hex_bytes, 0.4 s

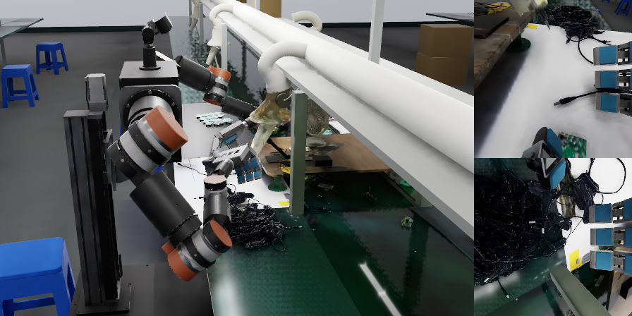R -6 724 1700, 29 96 3, -68 23 -69, 53, tips -101 -59 140, -108 -125 141, -84 -144 139, -57 -160 136. L -14 803 2125, 48 72 -50, -60 -14 -79, 65, tips -100 57 140, -114 138 143, -85 152 141, -54 162 136. Camera 838, 0 34 94, 100 0 0

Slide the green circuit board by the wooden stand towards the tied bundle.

8008008008008008009E98008008008008008008008008008008008007ED8267E27D47F382F8DE800800800800800800800800800800800800
